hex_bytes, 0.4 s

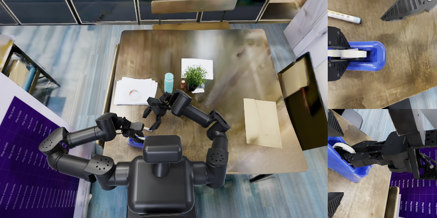R -102 1069 436, -57 69 -43, -42 20 88, 101. L -137 1140 366, 39 92 -5, -20 3 -98, 21. Camera 1255, 1 89 46, 100 -1 0

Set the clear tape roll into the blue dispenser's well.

8008008008008008001227ED7FC82E800800800ECC
